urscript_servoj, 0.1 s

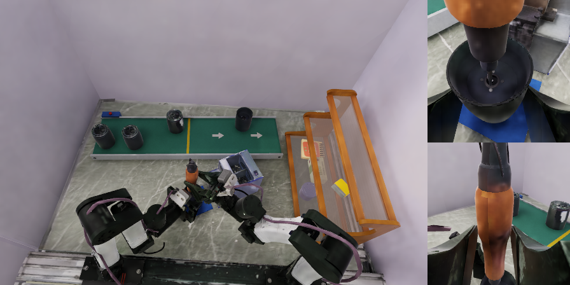R joints 53 91 29 81 -7 1, 250 52 238, 49 81 32, 86 -51 0, 38. L joints -48 104 8 87 -10 0, 255 62 51, 78 -61 -15, -61 -79 0, 69. Camera -101 -22 985, 54 2 -84, 6 -100 2
servoj([0.9234, 1.5930, 0.5122, 1.4055, -0.1144, 0.0193]) # right
rq_move(145) # right
servoj([-0.8433, 1.8152, 0.1403, 1.5181, -0.1797, 0.0059]) # left
rq_move(58) # left

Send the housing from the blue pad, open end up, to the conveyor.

servoj([0.9259, 1.6017, 0.5107, 1.4161, -0.1153, 0.0213]) # right
rq_move(196) # right
rq_move(98) # left
